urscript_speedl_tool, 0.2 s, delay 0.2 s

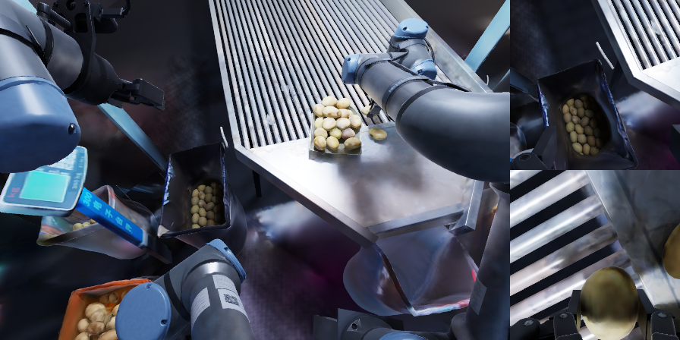R 395 705 639, 0 100 0, -29 0 -96, 45. L -253 337 350, 10 89 45, 99 -2 -17, 87. Camera 755, -6 87 49, 100 7 0

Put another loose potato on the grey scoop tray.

speedl(in_tool([0.001, 0.002, -0.058, -0.03, 0.01, -0.21]), a=5) # right
rq_move(243) # right
speedl(in_tool([0.000, 0.000, 0.000, 0.00, 0.00, 0.00]), a=5) # left
rq_move(0) # left
